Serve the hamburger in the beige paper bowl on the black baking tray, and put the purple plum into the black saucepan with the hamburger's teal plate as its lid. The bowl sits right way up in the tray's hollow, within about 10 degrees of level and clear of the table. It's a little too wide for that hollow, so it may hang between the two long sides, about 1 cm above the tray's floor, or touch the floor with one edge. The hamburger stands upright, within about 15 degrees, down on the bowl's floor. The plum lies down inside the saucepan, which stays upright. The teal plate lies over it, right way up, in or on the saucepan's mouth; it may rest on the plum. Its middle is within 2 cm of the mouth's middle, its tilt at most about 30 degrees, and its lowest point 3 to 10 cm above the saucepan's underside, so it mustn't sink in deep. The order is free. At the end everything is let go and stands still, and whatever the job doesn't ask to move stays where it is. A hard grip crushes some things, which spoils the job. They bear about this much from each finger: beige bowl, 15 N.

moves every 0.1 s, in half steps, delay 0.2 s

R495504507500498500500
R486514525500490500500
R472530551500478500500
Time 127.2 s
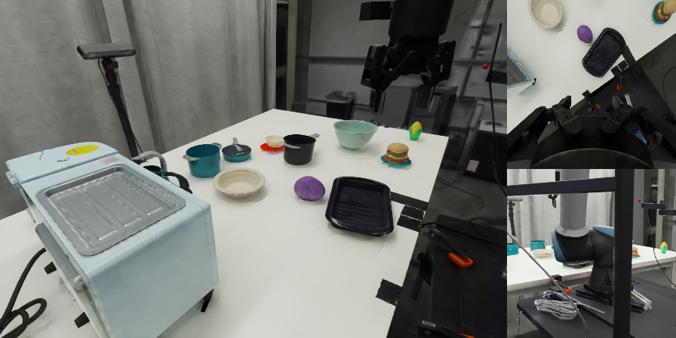C527 R562533363501600501596499528085

R455552583500466500500
R440576616498452499500
R428602642498440499500
R421628660497432501500
R422652669497424501500
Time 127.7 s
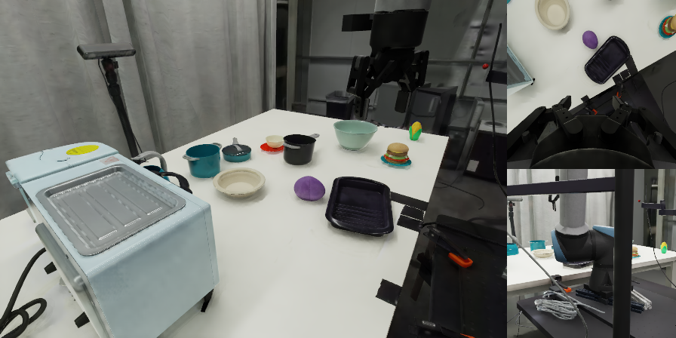C527 R557538372501600501592499540085

R424672670497420501500
R432686665499420502500
R442690651499422502500
R451688633499426502500
R463674612500434500500
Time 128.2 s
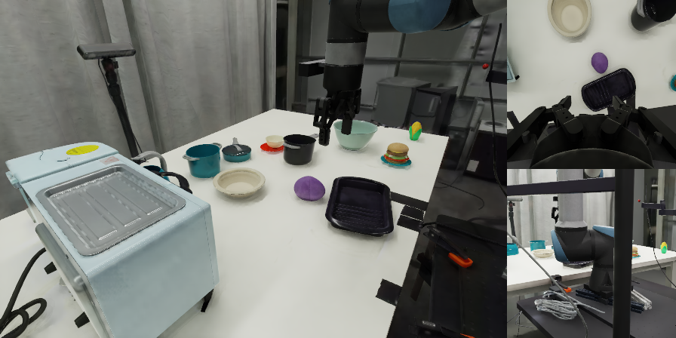C527 R545560397500600500570500572085

R473650588500446500500
R483614562498460499500
R489576539498474499500
R496544522498486499500
R498524510498492499500
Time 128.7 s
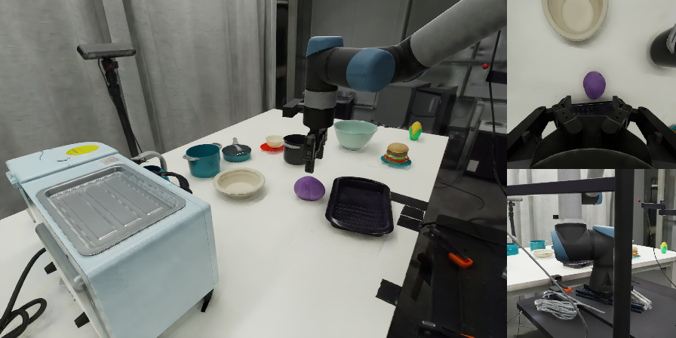C527 R540584413500600500543500590085

R500512504
R499508502
R500506500
R500504500
hold
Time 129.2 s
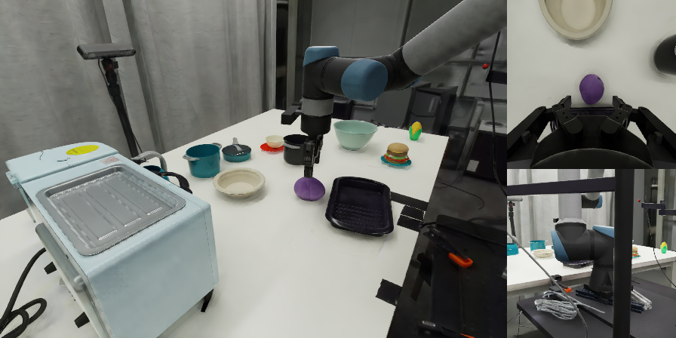C527 R539588415500600500539500592085

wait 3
R500512500
R498524499
R496534500
R496544499
R496548499
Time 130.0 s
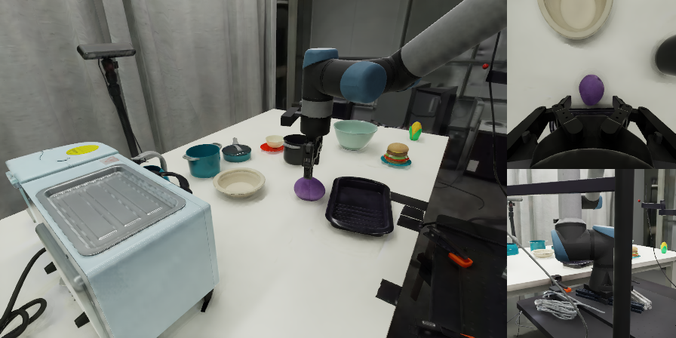C527 R539589416500600500539500592085

R495550496
R495552496
R495540496
R498532495
R498526495
